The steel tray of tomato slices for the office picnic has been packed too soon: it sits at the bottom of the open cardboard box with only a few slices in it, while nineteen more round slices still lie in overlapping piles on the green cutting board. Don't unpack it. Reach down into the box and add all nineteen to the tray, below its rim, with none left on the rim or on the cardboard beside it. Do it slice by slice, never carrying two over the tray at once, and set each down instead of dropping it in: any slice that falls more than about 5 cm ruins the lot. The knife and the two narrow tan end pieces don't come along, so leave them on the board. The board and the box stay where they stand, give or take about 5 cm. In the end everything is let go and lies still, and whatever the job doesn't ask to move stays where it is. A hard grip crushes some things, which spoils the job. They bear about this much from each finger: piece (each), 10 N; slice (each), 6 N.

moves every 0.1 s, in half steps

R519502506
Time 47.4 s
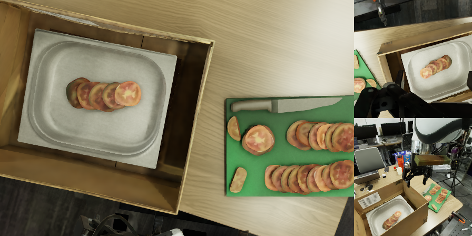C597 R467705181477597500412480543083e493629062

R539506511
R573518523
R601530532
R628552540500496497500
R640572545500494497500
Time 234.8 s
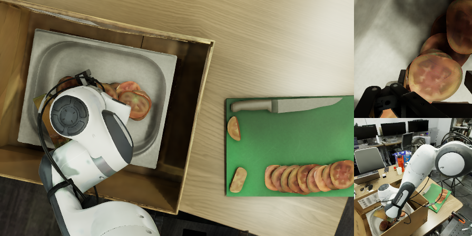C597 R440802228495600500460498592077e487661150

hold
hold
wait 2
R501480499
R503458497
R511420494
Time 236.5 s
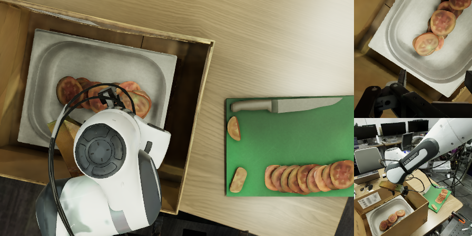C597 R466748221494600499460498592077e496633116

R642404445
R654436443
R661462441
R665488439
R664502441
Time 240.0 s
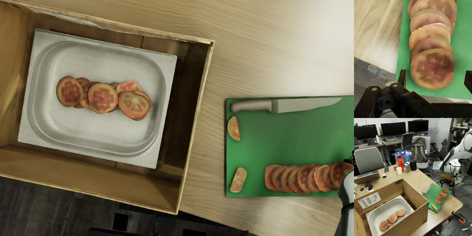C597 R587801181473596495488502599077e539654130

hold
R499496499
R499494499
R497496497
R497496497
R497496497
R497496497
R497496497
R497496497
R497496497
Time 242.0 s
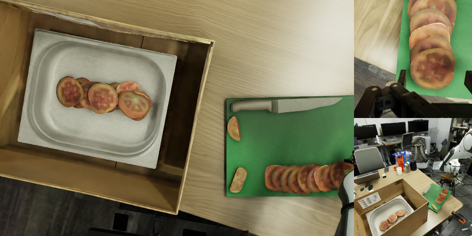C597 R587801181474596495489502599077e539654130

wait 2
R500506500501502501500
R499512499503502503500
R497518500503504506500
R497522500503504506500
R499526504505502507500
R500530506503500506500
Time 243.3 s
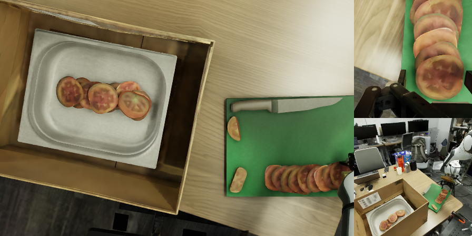C597 R584805179470595496493502600077e540656131

R514534515506498500500
R515530516506498500500
R515524516506496500500
R515522516506496500500
R514520518506496500500
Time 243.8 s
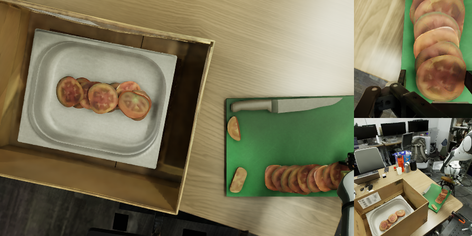C597 R585806179470595496493502600077e541657131

R514520518506496500500
R512520514
R510516509
R506510505
R503502503
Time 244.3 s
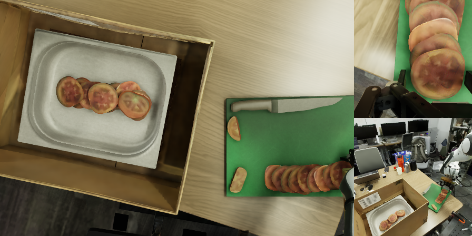C597 R586809181470595498491500600077e543659132

hold
R497494500
R497494497
R497494497
R497494497
R497496497
R497496497
R497496497
R497496497
R497496497
R497496497
R497496497
R496496496
R496496496
R496498496
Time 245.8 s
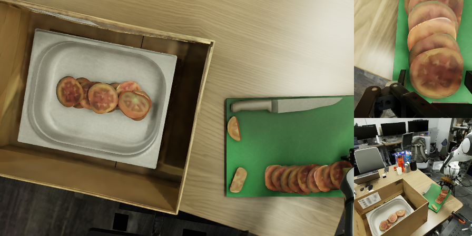C597 R586809181470595498491500600077e543659132

hold
hold
hold
R500500500500500500492
R500502500500500500492
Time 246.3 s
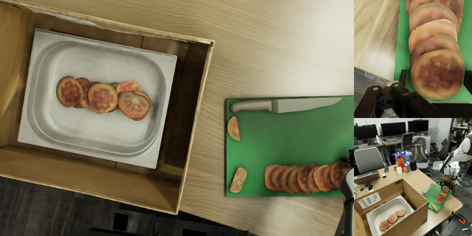C597 R586809181470595498491500600072e543659132

R501500501500500500494
R501498501
R501482501
R501466501
R500454500
R497446497
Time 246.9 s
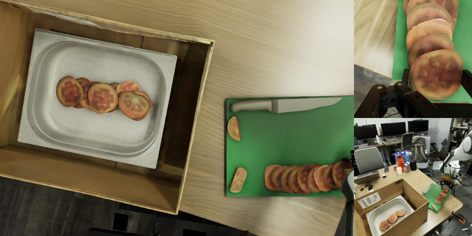C597 R587806182471596499491498600069e542657131

R495458493
R495472490
R497486489
R497496489493500502500
R498498487493500502500
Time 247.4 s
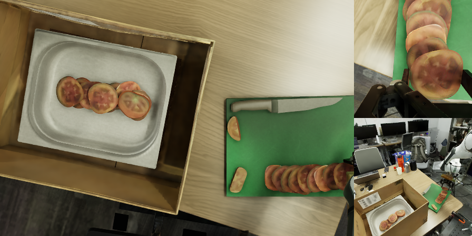C597 R586801182470595500491497600069e540654129

R500498492
R503498494
hold
hold
R503498503
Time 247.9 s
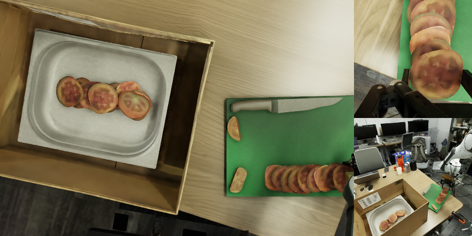C597 R586801180470595497492500600069e540654130

R503498503
R503500503
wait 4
R499480501
R499460501
R488422505
R476390508
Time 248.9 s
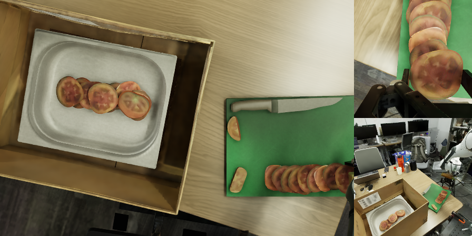C597 R586798181470595497491501600069e539653129

R450360514501502499500
R424346515501502496500
R396346517501504493500
R375354516501504493500
R359370519501504493500
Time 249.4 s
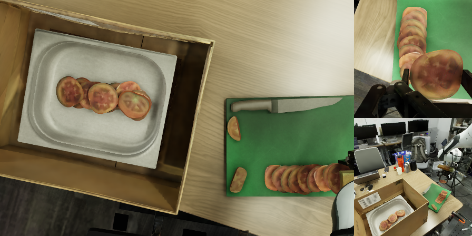C597 R573769188472596497493501600069e525638118

R354384519501504490500
R348398522501504490500
R343408525501506490500
R340418528501506487500
R339426529502508486500
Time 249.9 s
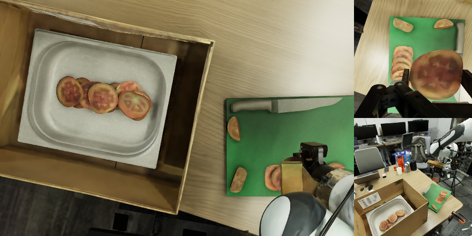C597 R546750196477597497496502600069e510630105

R337436531501508484500
R337442534501508484500
R339450535502510483500
R339458538502510483500
R338466539502510483500
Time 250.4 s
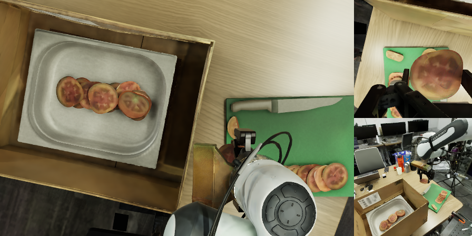C597 R514739204487599497502503600069e501627097

R338472542503510481500
R340476549503510481500
R339478556505510483500
R336486562503510484500
R332494567502510486500
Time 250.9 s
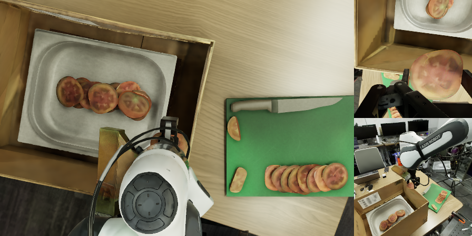C597 R487734209500600500508500600069e496627097

R331518571499510489500
R330536572498510490500
R337570571498508493500
R342594570498508493500
R352622566497506494500
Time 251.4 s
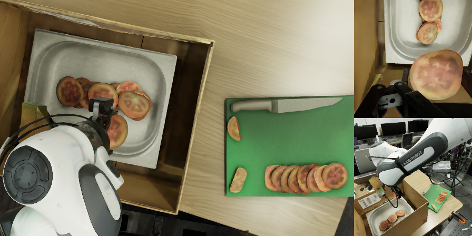C597 R458738218511599501514497599069e493631112

R356636564498506496500
R366652562499506499500
R371660559500504500500
R384668557500504503500
R392674554500504503500
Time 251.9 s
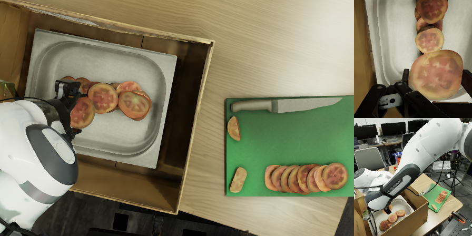C597 R436765225518598500518497598069e485646136

R408672549
R419668542502502504500
R434650537503500506500
R445632531502500507500
R455602526503498508500e458572535
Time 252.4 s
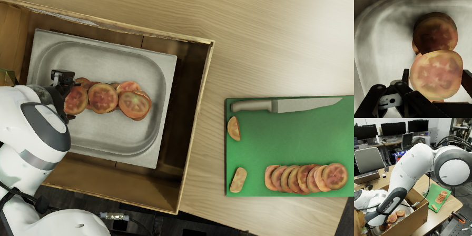C597 R428792228520598499519497598069e476663149

R463580523503498508500e464556524
R467556519503498508500
R468540512502500510500
R469528507501500511500
R472520507501500511500
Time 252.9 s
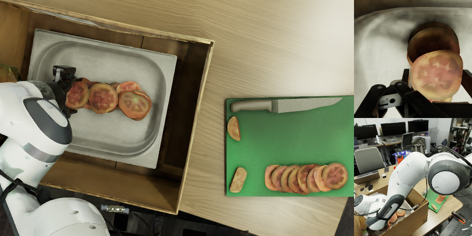C597 R427799230521598500519496598069e473668151

R472518504499500510500
R473518503499500510500
R472518501499500510500
R473520500499500510500
R476518500499500510500
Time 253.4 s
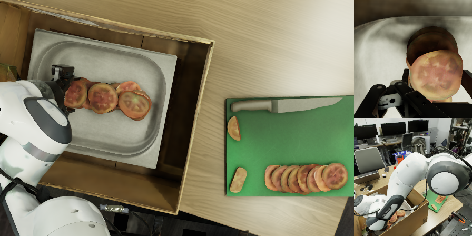C597 R425800231519598501519496598069e473669152

R484514499499498507500
R493506502
hold
R501496501
R500496500
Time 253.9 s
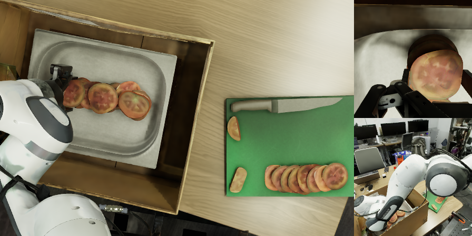C597 R423802231516599500519497598069e472670152

R501496499
R503498497
R503498497
R503498497
R503498497
R503498497
R503498497
R503498497
R503498497
R503498497
R503498497
R503498497
R503498497
R503496497500500500505
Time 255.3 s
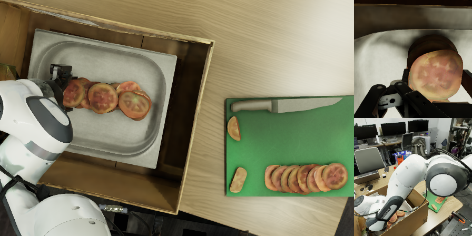C597 R423802231516599500518497598070e472670152

R503496497500500500505
R501496499
R501496499
hold
hold
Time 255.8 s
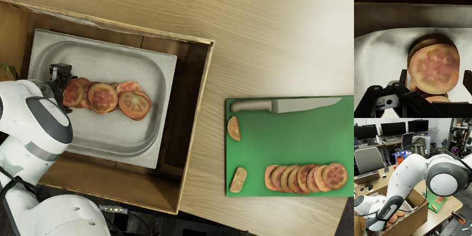C597 R423801231516599500518497598075e472670152

hold
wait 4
R500480500
R501458499
R510420495
R518390489
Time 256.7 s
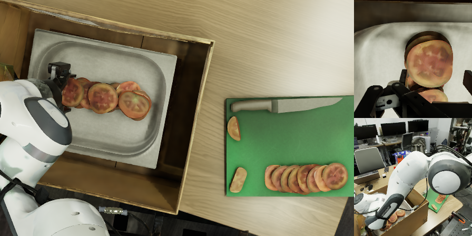C597 R423798232516599502518495598075e473668151

R536358478
R551338470494498500500
R569330463493498502500
R581332455494496503500e552386404
R595340448494496503500e554392395
